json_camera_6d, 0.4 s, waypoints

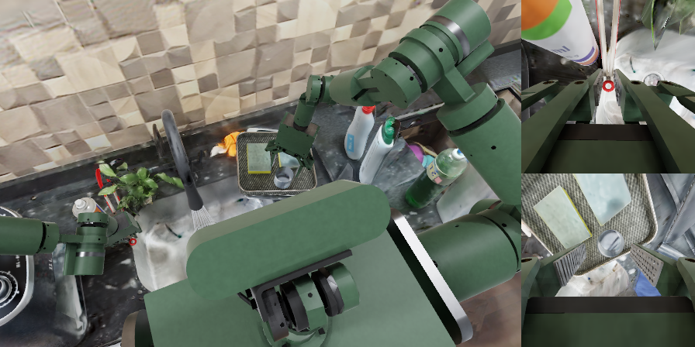R 73 -17 1043, -11 48 87, 90 41 -11, 69. L -380 183 1024, -14 27 95, 86 -45 25, 17. Base. Camera 1031, 0 -50 -87
{"right": {"position": [0.073, -0.017, 1.043], "rotation": [0.411, -0.778, 0.476, 0.905, 0.411, -0.108], "gripper": 0.069}, "left": {"position": [-0.380, 0.183, 1.024], "rotation": [-0.498, -0.851, 0.167, 0.856, -0.450, 0.255], "gripper": 0.017}, "base": [0.000, 0.000, 0.000]}

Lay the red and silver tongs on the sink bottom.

{"right": {"position": [0.073, -0.017, 1.043], "rotation": [0.411, -0.778, 0.476, 0.905, 0.411, -0.108], "gripper": 0.070}, "left": {"position": [-0.239, 0.225, 1.027], "rotation": [-0.766, -0.642, 0.039, 0.594, -0.682, 0.427], "gripper": 0.000}, "base": [0.000, 0.000, 0.001]}
